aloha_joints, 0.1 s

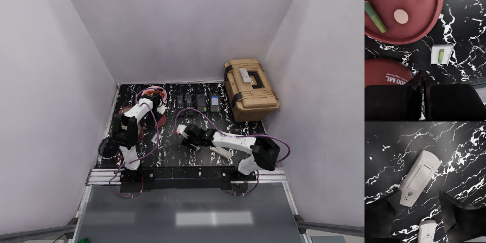R joints 60 85 52 -25 10 -11, 201 -36 66, 41 35 -84, 88 -41 26, 68. L joints -17 108 83 -68 -1 15, 291 228 71, -4 2 -100, -52 -85 0, 0. Camera -179 32 952, 50 0 -86, -1 -100 0
[-0.298, 1.885, 1.446, -1.183, -0.015, 0.262, 0.00, 1.039, 1.477, 0.902, -0.440, 0.167, -0.200, 0.74]

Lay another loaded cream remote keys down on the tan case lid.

[-0.298, 1.885, 1.446, -1.183, -0.015, 0.262, 0.00, 1.065, 1.386, 0.777, -0.231, 0.291, 0.016, 0.74]
